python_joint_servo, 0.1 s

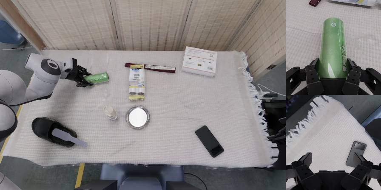R joints 2 -25 -43 -145 -19 126 61, 321 -534 254, 3 0 -100, -73 69 -2, 85. L joints 36 49 -23 -96 -29 133 74, 662 319 31, 13 -61 -78, -98 -22 0, 54. Camera 196 -31 861, 40 2 -92, 2 -100 -2
right.servo_j([0.041, -0.435, -0.753, -2.527, -0.334, 2.195, 1.069])
right.gripper.move(0.085)
left.servo_j([0.632, 0.851, -0.410, -1.676, -0.510, 2.323, 1.284])
left.gripper.move(0.054)

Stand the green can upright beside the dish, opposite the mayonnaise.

right.servo_j([0.040, -0.428, -0.753, -2.512, -0.347, 2.157, 1.061])
left.servo_j([0.636, 0.822, -0.417, -1.681, -0.516, 2.300, 1.269])
left.gripper.move(0.014)
